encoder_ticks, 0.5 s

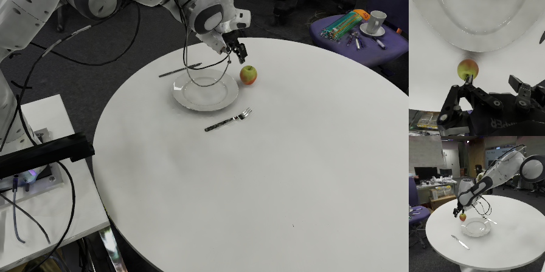R joints 7 54 2 -76 -3 150 3, 812 126 93, 33 5 -94, -14 99 0, 86. Camera 171 -817 852, 32 60 -73, 88 -47 0
2133,2660,2066,1178,2012,3755,2076,86

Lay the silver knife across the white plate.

2206,2579,2043,1080,2010,3677,2178,63
